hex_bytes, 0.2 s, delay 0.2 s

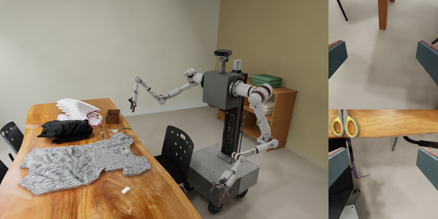R -315 733 1973, -21 97 -7, -34 0 94, 78. L 332 1023 1129, -63 65 -43, -56 -1 83, 78. Base. Camera 858, 0 34 94, 100 0 0

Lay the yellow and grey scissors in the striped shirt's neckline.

80080080080080080001580080080080080080000087B81D819
